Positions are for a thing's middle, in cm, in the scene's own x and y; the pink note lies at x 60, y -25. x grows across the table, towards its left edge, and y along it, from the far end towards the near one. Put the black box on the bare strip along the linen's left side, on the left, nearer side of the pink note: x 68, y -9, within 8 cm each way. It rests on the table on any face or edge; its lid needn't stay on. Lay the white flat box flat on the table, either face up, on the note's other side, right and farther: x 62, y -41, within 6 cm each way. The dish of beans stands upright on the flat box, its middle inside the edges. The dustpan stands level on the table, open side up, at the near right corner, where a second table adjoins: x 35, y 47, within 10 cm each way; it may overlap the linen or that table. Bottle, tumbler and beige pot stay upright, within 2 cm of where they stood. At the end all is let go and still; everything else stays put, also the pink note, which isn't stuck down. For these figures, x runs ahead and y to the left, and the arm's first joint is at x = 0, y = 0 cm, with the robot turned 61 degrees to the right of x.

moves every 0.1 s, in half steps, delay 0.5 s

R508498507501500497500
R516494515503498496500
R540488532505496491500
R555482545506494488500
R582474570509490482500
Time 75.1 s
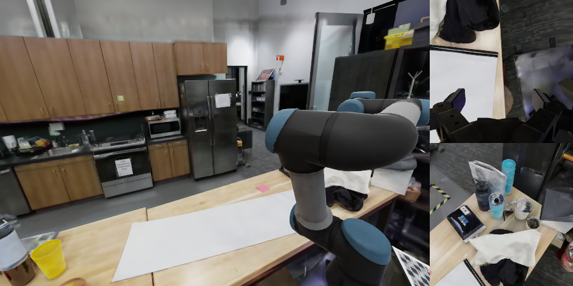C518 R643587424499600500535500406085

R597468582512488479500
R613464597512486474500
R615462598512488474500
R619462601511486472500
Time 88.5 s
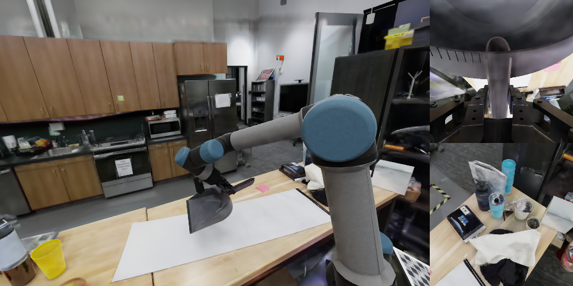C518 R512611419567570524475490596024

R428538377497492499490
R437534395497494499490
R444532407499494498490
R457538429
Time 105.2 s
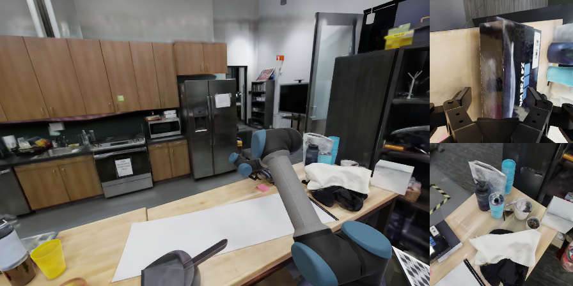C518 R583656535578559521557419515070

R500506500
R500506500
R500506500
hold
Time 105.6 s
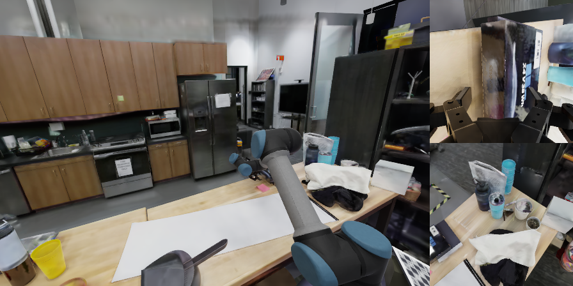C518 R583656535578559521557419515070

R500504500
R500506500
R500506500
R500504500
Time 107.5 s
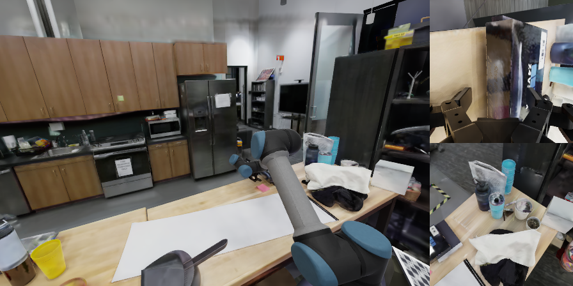C518 R584658535578559521557419515070

R512498503502500495500
R507492501503502488500
R499480498506502475500
R497472499508504465500
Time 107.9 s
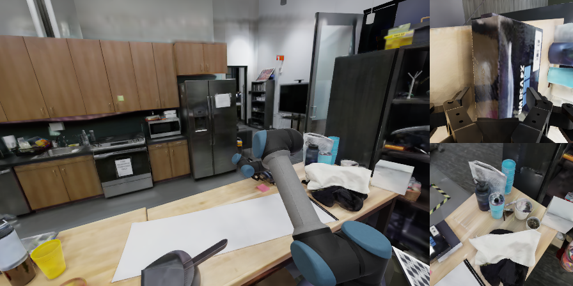C518 R589658536578559521557419515070

R492466497509502463500
R490464498510502464500
R491474500508500474500
R494484501507500481500
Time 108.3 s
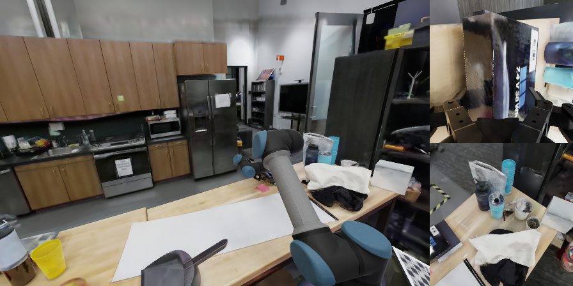C518 R591657537581555521553417514070

R496492502503500492460
R496492500500500496460
R496494502499500498460
R496494502502500499460
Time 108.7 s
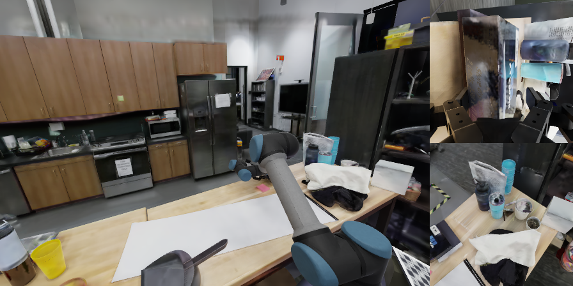C518 R590652536591535522534406509070

R499492503502500499461
R499494503502500499467
R496486502500500500467
R494480501502500499467
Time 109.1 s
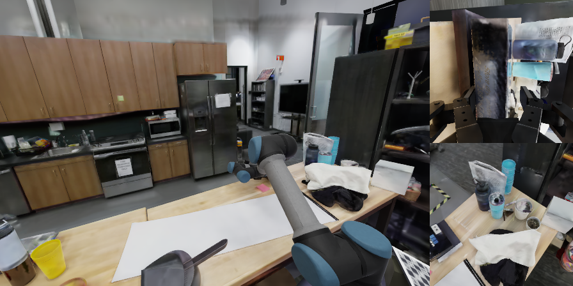C518 R590651536593530522529405508047

R488464497
R483452497
R486452498
R489462501
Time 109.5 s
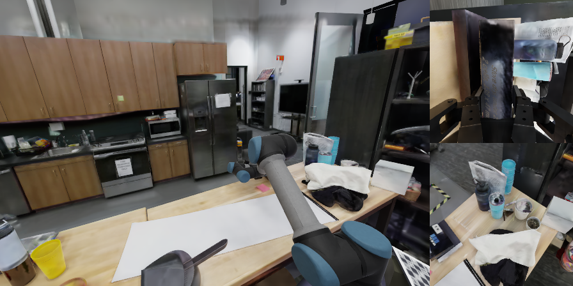C518 R590651536593529522528404508033

R494476501
R496482502
R498486501
R501488502
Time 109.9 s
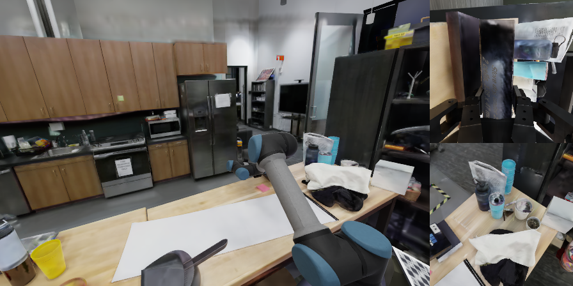C518 R588646536593529522528404508033

R501488502
R501488502
R500492500
R500496500
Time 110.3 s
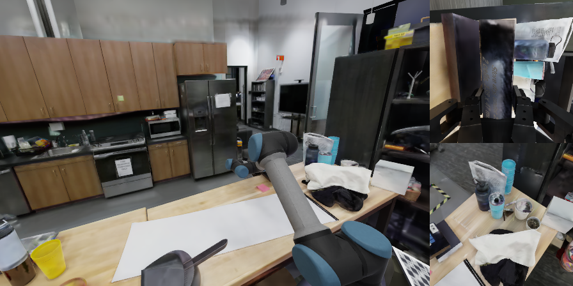C518 R587644535593529522528404508033

hold
hold
R494498496
R488498493500498500490
R470500483501496502490
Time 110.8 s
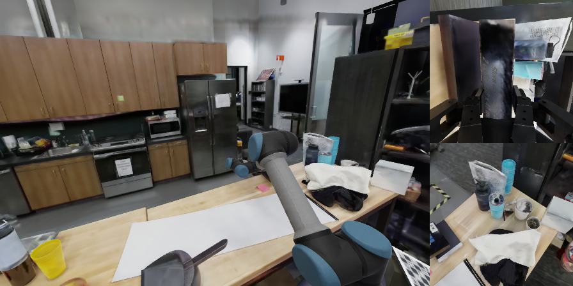C518 R587642536593529522528404507033

R458502478499494503490
R436502464499490503490
R425502458498488501490
R408502446500486500490
R401502445500488500490
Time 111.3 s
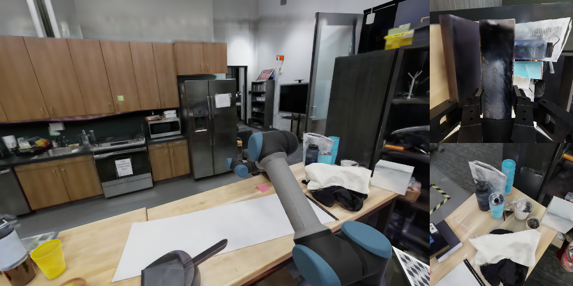C518 R585642535593529523528404507033

R396502439500486500490
R396502441498486501490
R396504439499486503490
R396504441499486503490
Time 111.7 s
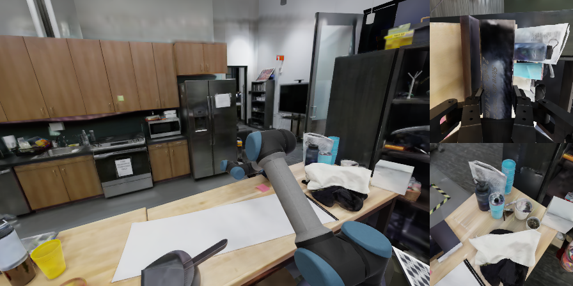C518 R574642529591530528528405509033

R396504441501486502490
R398504440500486500490
R408504446498488501490
R417504451498488501490
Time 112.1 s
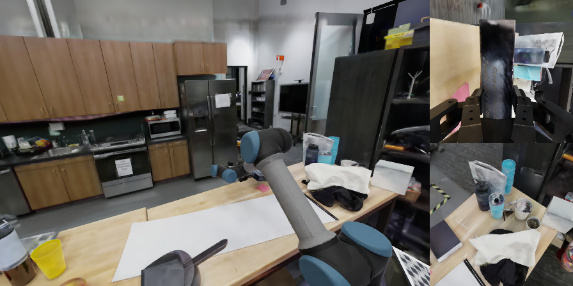C518 R556642518588530536527405512033

R430510460499492503490
R436516464501494502490
R449530471
R454544473
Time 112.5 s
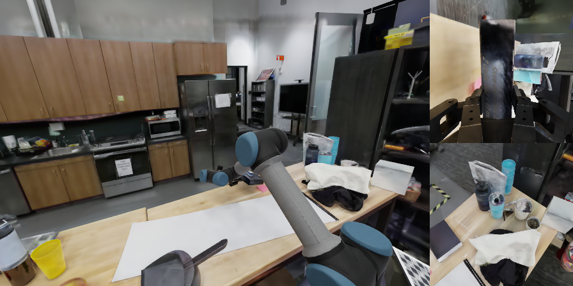C518 R538643508585530544527405514033

R466550481
R472548482
R487538491
R492532493
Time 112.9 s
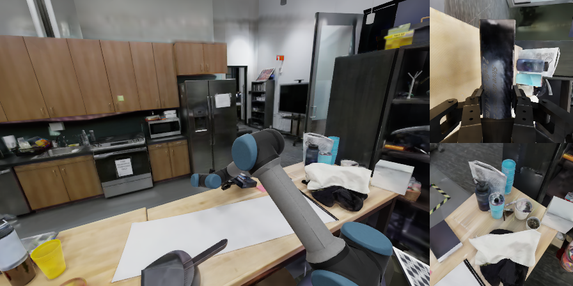C518 R525644501582531548527405515033

R499522498
R499518498
R499512498
R499512498
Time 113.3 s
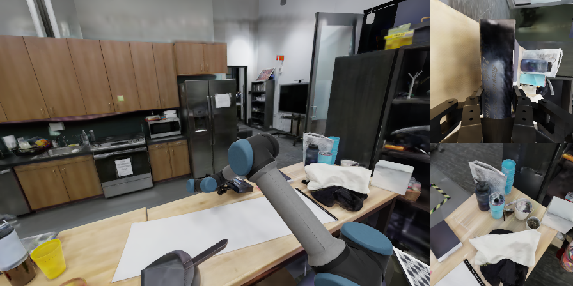C518 R519650498582531548527405515033

R499510498
R500508500
hold
hold
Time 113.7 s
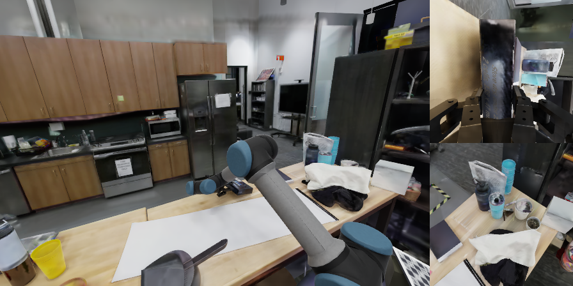C518 R519652497582531548527405515033

hold
hold
R505502502494498510535
R512502506489498519535
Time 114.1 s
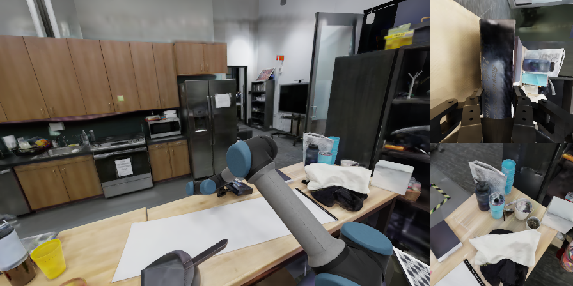C518 R519653497582531548527405516033

R515506508482498528535
R515510508483500530528
R511514504484500527516
R505514502486500522500
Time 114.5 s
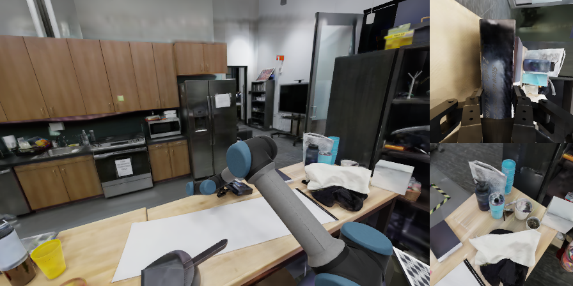C518 R519654497582532548527405516033

R493506495493500512500
R484500490
R467492478
R457490474
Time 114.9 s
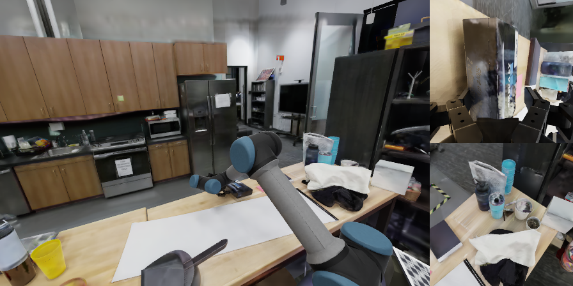C518 R521656498574551544544414526068

R459476475497500504500
R470462483495500509500
R483436488492500515500
R486418489489500519500
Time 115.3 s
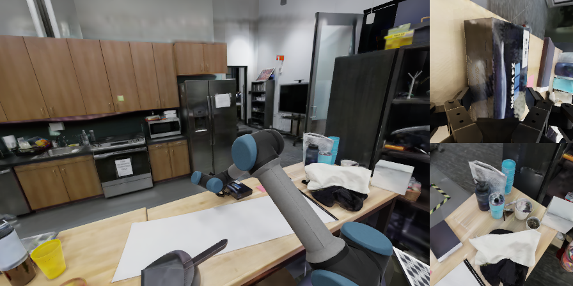C518 R518658497571556542548417529068

R503406492487504524462
R518406496487506528462
R547420502489512532462
R568434503489514532478
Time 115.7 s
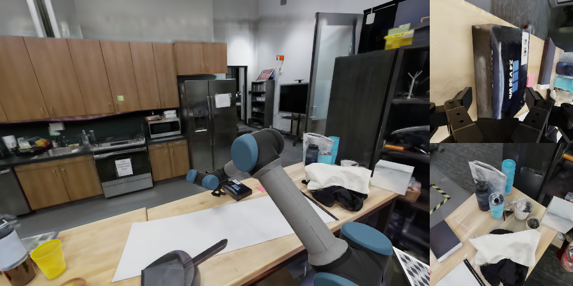C518 R513653494569559541551419530068

R597446505488520535493
R614446506488522539500
R633442510486526544500
R640440511486528549500
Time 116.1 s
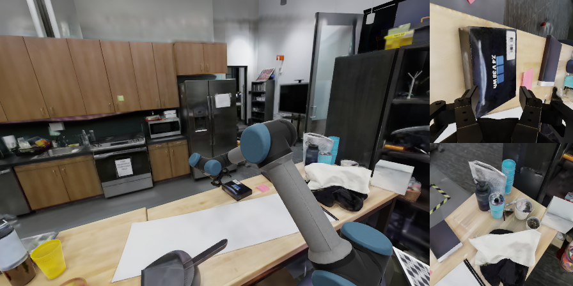C518 R513638493560572535563430535045

R647440510487528546500
R647444507489528543500
R650448504491528537500
R652454503492528535500
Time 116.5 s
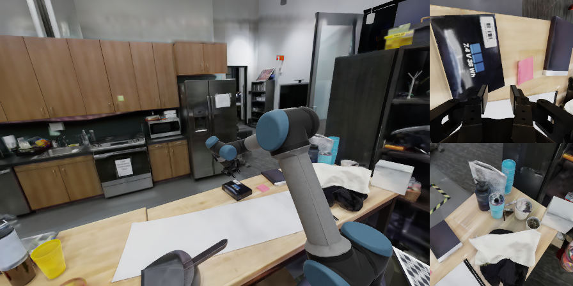C518 R530628494546586522581449531030

R653460500496528529500
R655464499499528525500
R655470495502528519500
R657474494504526513500
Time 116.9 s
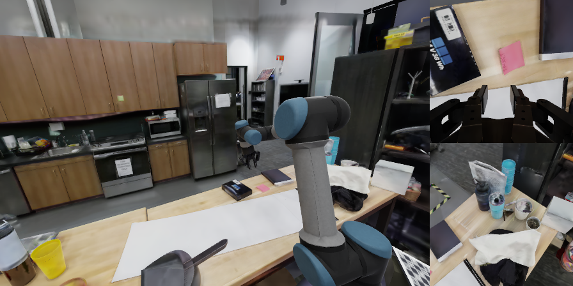C518 R556618496522597509596476518030

R658480491505526506500
R658484491508526503500
R657486490509526500500
R657488490509526500500
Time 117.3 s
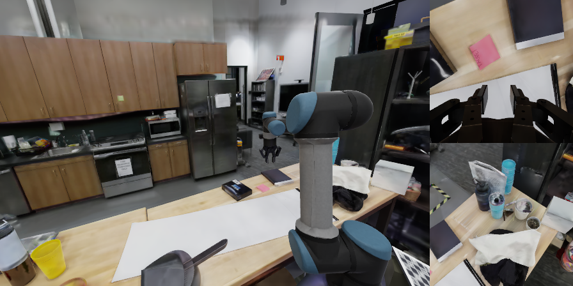C518 R584611497506600504600494501030

R659488489508526498500
R659488490509528500500
R659488490510528498500
R659488490511528499500
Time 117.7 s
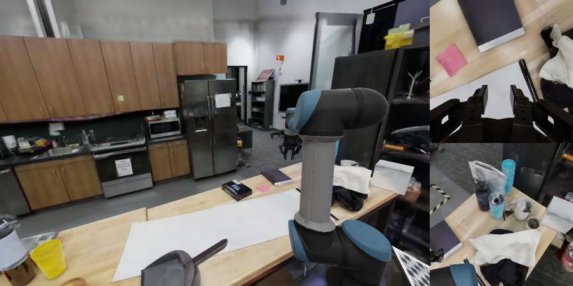C518 R613608496502600507599499484030

R658490491510526498500
R660488492509526500500
R658490493508526498500
R660490492508526498500
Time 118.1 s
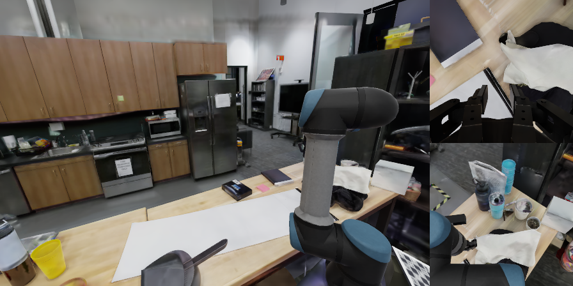C518 R641606495505599512595499467030

R658492493510526498500
R660490492509526500500
R656500492509526500500
R651508492508524498500
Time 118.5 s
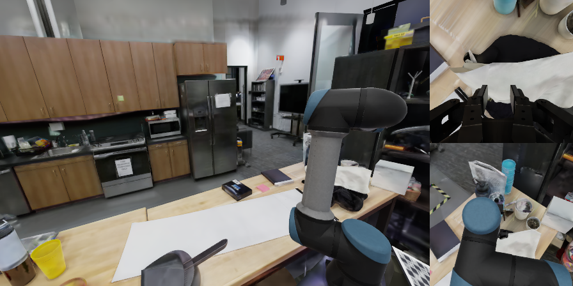C518 R670603494508598517588501452030

R641534493506520499500
R634552494504514500500
R612572493503508501500
R591576492
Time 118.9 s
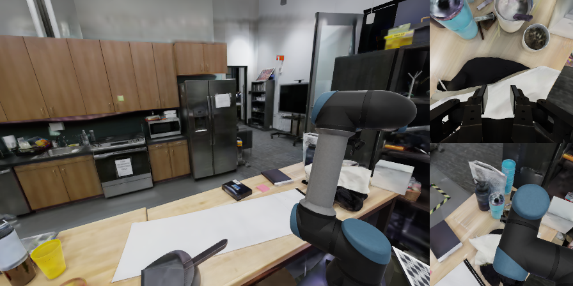C518 R699601492512597521579503439030

R564570494
R551560496
R532540498
R523528498
